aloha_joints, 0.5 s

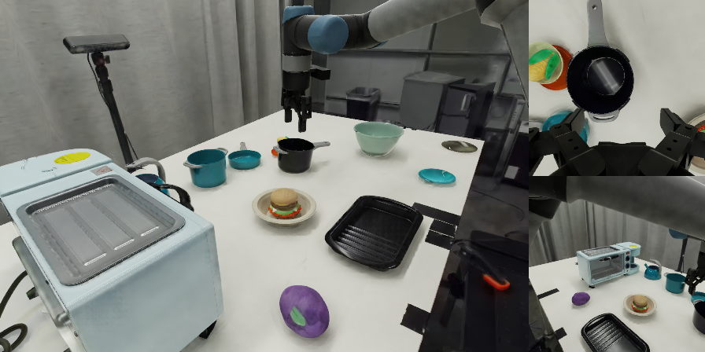R joints -212 -56 73 -109 -90 94, 683 -269 163, 2 -2 -100, -81 58 -3, 85. Camera 286 491 442, 49 -74 -46, -84 -55 -3
[-3.699, -0.971, 1.272, -1.902, -1.573, 1.636, 1.00]

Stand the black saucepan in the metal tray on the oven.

[-3.737, -0.967, 1.428, -2.060, -1.571, 1.559, 0.50]
